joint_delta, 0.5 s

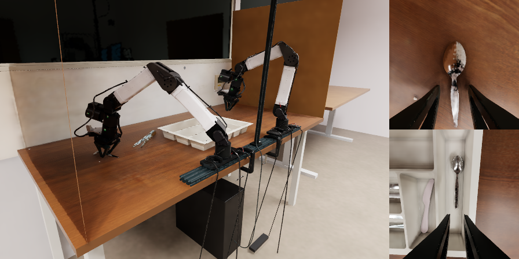R joints 22 83 59 -50 6 17, 287 -148 122, 27 2 -96, 7 -100 0, 21. L joints 36 133 101 -40 2 10, 411 552 14, 25 14 -96, 46 -89 -1, 42. Camera -530 913 428, 69 -66 -31, -69 -72 0

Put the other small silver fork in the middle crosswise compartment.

R500495501498500503540 L500501495496502499458
